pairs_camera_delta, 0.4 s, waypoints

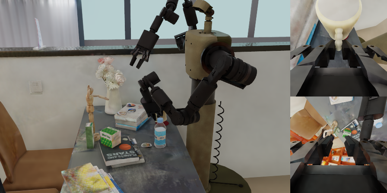R -55 -178 1578, -46 89 -5, 83 41 -37, 31. L 75 133 1738, 27 57 78, 96 -7 -28, 15. Camera 791, 0 -94 -34

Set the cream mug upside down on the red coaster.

R: position x=-2 y=-2 z=-3 rotation rx=+0.5 ry=+0.2 rz=-0.2 grip=+1 | L: position x=+9 y=+6 z=+13 rotation rx=+0.5 ry=+5.8 rz=+12.0 grip=-15
